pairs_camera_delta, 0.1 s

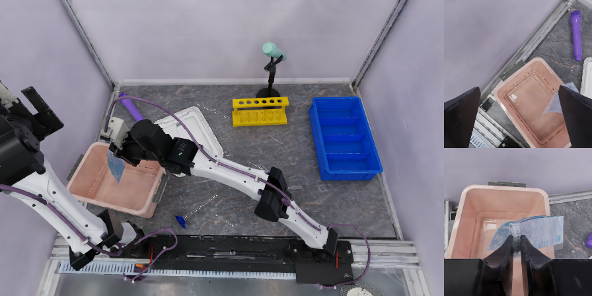R -313 13 790, -93 -6 36, 22 -88 42, 9. L -446 -46 624, -52 -34 78, 79 -55 28, 85. Camera 967, -4 -50 -87

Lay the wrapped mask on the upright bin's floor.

R: position x=-10 y=-15 z=-30 rotation rx=+3.1 ry=-5.6 rz=+2.0 grip=-9 | L: position x=+0 y=+0 z=+0 rotation rx=+0.0 ry=-0.1 rz=-0.1
